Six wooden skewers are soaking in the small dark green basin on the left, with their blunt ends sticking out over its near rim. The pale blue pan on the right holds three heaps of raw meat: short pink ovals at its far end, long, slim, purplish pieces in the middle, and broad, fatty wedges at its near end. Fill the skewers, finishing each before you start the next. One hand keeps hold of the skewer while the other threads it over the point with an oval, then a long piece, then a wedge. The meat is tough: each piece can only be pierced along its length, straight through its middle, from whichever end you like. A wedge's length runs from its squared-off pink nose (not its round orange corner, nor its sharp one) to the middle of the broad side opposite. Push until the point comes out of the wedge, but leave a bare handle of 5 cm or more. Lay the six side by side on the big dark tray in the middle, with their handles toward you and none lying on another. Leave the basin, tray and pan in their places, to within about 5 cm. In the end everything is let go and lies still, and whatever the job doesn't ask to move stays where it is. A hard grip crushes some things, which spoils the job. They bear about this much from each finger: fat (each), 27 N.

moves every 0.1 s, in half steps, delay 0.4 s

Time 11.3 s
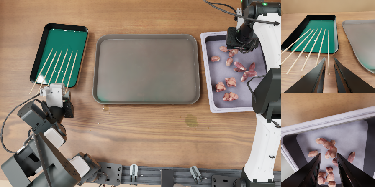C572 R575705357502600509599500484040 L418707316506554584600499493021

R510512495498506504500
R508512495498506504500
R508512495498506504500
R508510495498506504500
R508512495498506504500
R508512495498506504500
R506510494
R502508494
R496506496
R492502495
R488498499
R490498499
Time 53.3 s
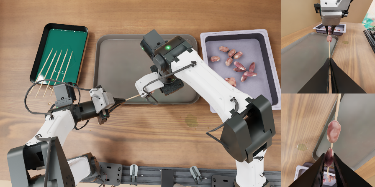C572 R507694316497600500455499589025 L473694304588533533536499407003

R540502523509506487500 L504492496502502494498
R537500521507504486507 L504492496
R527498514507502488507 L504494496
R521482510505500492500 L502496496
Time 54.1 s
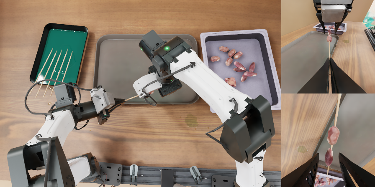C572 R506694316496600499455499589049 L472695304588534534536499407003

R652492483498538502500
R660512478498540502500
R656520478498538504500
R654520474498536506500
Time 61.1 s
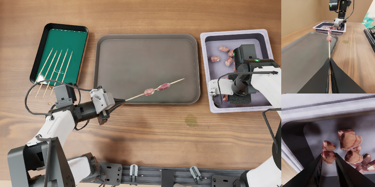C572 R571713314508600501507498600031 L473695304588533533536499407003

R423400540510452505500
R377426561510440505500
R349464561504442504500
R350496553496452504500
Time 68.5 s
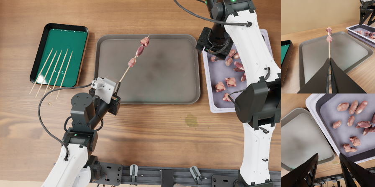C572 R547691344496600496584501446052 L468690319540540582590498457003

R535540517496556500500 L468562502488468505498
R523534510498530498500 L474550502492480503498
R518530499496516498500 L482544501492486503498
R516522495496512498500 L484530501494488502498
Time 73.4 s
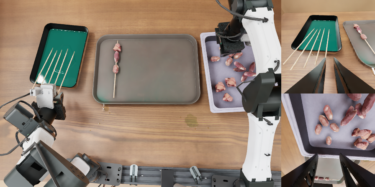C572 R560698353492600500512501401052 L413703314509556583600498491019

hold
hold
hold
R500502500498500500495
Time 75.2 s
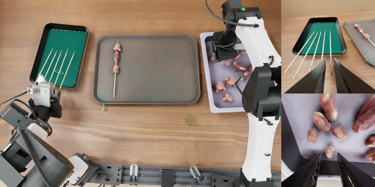C572 R560714354492600500512501401040 L409705317512553584599501485019

R500510496 L517514491
R500508498 L517514491
R500508498 L517514491
R500508498 L515512493
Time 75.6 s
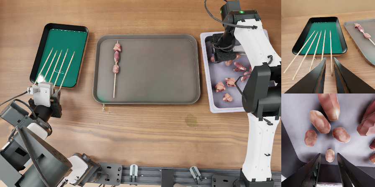C572 R560716354492600500512501401040 L409705317512553584599501485019

R500508498 L508508495
R500506498 L504504498
R500506498 L504502498
R500506498
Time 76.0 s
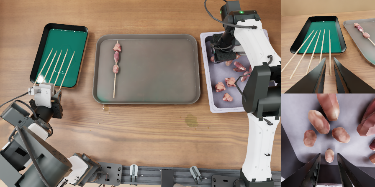C572 R560717353492600500512501401040 L410706316513554584599500485019

R500506498
R500506498
R500506498
R500506498
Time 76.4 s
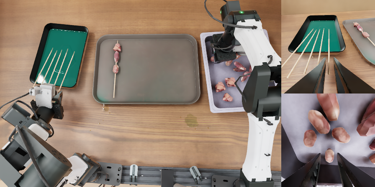C572 R560717353492600500512501401040 L411707316513554583599499485019

R500506498498500500473 L498500500502500502480
R500506498498500500473 L498500500502500502480
R500506498498500500487 L498498502502500502495
R500506498498500500492 L500498502
R500506498498500500492
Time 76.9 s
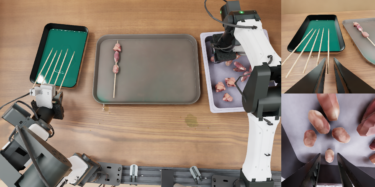C572 R560717353492600500512501401033 L411707316513554583599499485013

R500506498498500500492
R500500504502500500490 L498498502
R499494510 L500496502
R499476512504496498490 L502478502506500496498
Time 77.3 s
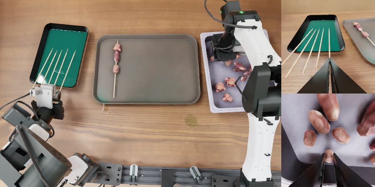C572 R560717353492600500512501401021 L411707316513554583599499485003

R501458516508492499490 L502462504510500495498
R501436514510460497490 L505430508520502496498
R499418512512428495504 L507408513528506496498
R495412510515390493500 L545412515528526498498
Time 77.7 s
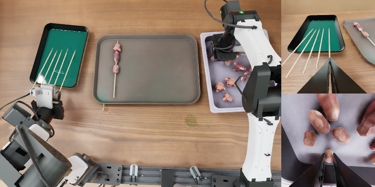C572 R560717353492600499512500401021 L411707316513554583599499485003

R492416505515364493490 L583428514524548498498
R484424497513350493490 L621448513520566500498
R477428492514342495490 L641458513522578506498
R471436484512340497504 L654466500521580508498
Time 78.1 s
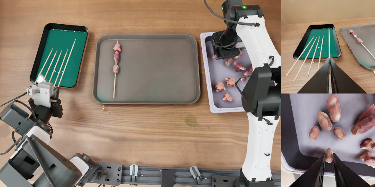C572 R560710353493600497531499405020 L413698317516545588598501482003

R470432476512338499500 L657470488521580508498
R467432465510338499490 L650474473520576506498
R465436461510338499490 L641478463520572504498
R461444459510338501504 L617486461520562502498
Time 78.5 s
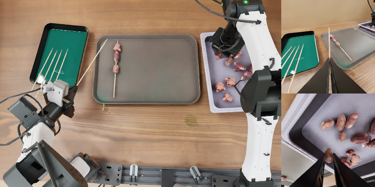C572 R560705350497600494585499447020 L434695317547540579587494451003

R461450461512338503500 L598494457516554499498
R461452459512340505490 L573500461510540499498
R459452455512340505490 L555504468504530498498
R455454454510340505504 L532502478502518498498
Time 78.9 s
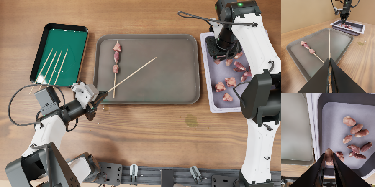C572 R556701343501600492598500521020 L460694310576537553558495419003

R453454452510340507500 L517502487500510498498
R445458454510348507490 L509500493
R439458453509356509490 L506500494
R428460464511396509490 L506500494
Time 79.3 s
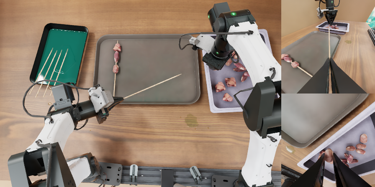C572 R552700336503600494556503583020 L471694305586535537539500408003

R424464476511432509504 L506500494
R433468489510464507500 L504500494
R440470491508482507490
R458470499508492507490
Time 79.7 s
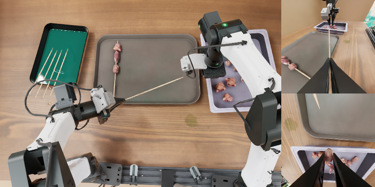C572 R545698328504600496487504599020 L473695305587535535537500407003

R470468504510496507504
R477470506510498507500
R479470506508498507490
R479470506508498507490
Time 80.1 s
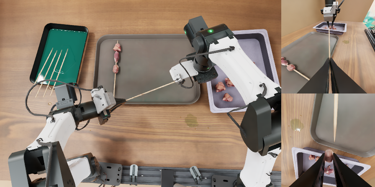C572 R537697326504600498467503594020 L473695304588534534536500407003

R479470506508498507490
R484476503506498506504
R490480499504500504500
R494482500504500504490
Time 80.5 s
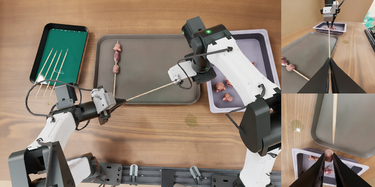C572 R536697326503600498466503594020 L473695304588534534536499407003

R494484500504500504490
R494488502504500504504
R496494500
R498500500500500502490
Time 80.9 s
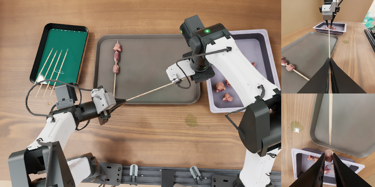C572 R534696326503600500465501594020 L473695304588534534536499407003

hold
R500502500500500500504
hold
R502502500500500500490
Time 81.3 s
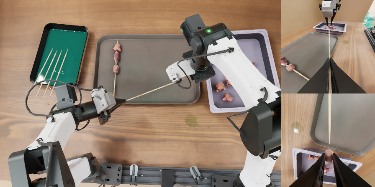C572 R533694326501600502465499594020 L473695304588534534536499407003

R502502500
R500504500498502500504
R500504500
R498506500500502500490
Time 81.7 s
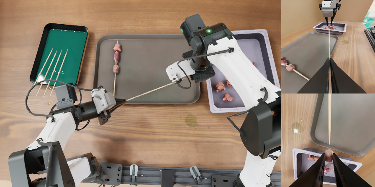C572 R533694326501600501465499594020 L473695304588534534536499407003

R494506502
R492506497
R488506495498500500504
R488506495
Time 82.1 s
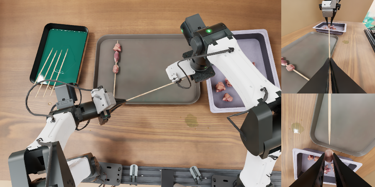C572 R533694326501600501465499594020 L473695304588534534536499407003

R486506495500502498490
R484506495
R471504490500502498504
R461500487500504496500
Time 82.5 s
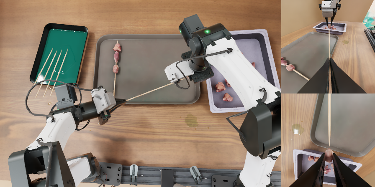C572 R532694326501600501465499594020 L473695304588534534536499407003

R435500479500504496490
R416500474
R400508466498504498504 L498504502
R387516461496504502500 L498506504
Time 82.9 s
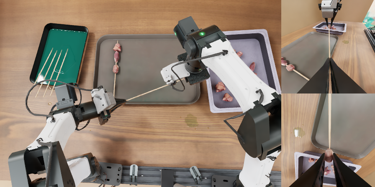C572 R528693324501600502465499594020 L473694304588534534536499407003

R377520455491502507490 L496508504
R373520452491500509490 L498506502
R393520458489500511490 L498504502
R412518465489498511504 L498504502
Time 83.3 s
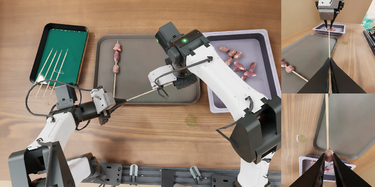C572 R518691321505600506466497594020 L474694304589532533536499407003

R434516473489500511500
R450516478489498509500
R459514481491498507490
R463514483491498507490
